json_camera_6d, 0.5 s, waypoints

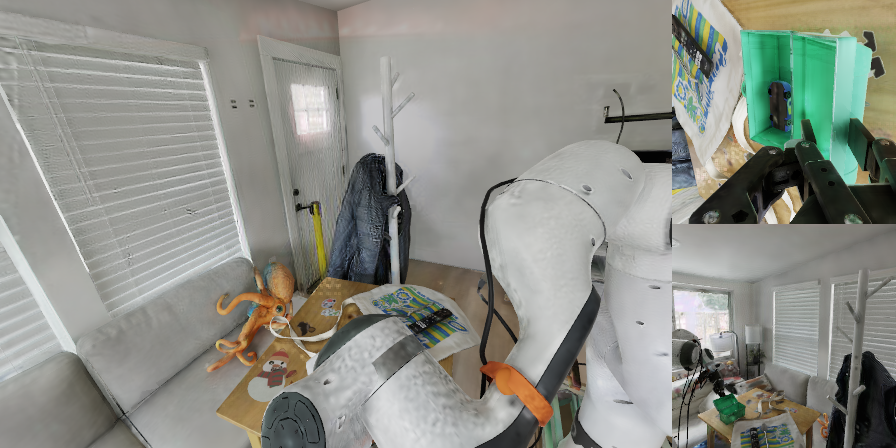R 84 336 507, 36 45 82, -28 89 -37, 31. Camera 604, -9 -93 -35
{"arm": {"position": [0.084, 0.336, 0.507], "rotation": [0.890, 0.093, -0.446, -0.276, 0.889, -0.366], "gripper": 0.031}}

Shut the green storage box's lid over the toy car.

{"arm": {"position": [0.091, 0.327, 0.506], "rotation": [0.885, 0.082, -0.458, -0.274, 0.887, -0.371], "gripper": 0.000}}
